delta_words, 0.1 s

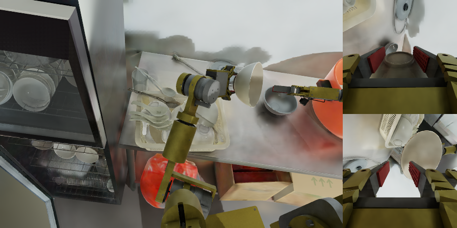R 491 687 617, -92 26 28, -38 -73 -57, 43. L 319 686 632, 66 53 54, 1 -72 70, 60. Camera 939, 9 82 56, 99 -10 0

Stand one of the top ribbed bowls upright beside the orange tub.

R right 0 tipaway 0 open 2 L right 5 up 1 near 2 tipnear 1 tipright 1 close 41
